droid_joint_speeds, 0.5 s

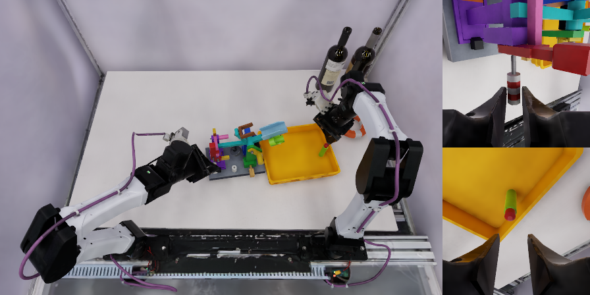R joints -6 101 84 -63 -11 -49, 341 -331 128, 18 17 -97, 71 -71 1, 32. L joints -42 63 34 -8 -1 -62, 223 64 139, 60 -52 -61, 9 -71 70, 13. Camera -170 12 970, 49 3 -87, 1 -100 -3

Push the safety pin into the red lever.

[0.00, 0.00, 0.00, 0.00, 0.00, 0.00, 0.60, 0.04, 0.03, 0.02, 0.00, 0.02, 0.03, 1.00]
